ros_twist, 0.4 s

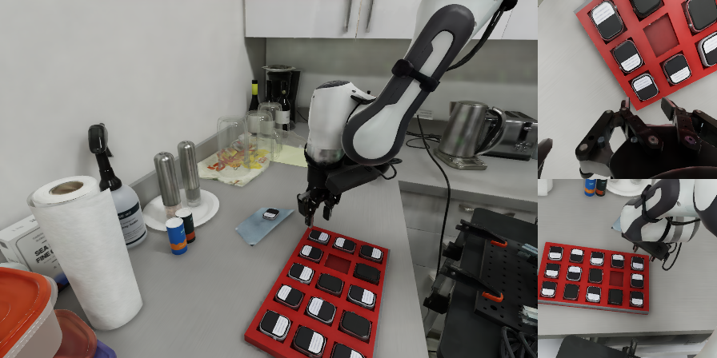R 501 138 64, -2 0 -100, 29 96 0, 56. Camera 248 645 483, 56 -67 -48, -76 -65 2

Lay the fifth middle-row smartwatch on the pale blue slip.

twist: {linear: {x: -0.107, y: -0.003, z: -0.016}, angular: {x: 0.00, y: 0.01, z: 0.68}}
gripper: {position: 0.056}
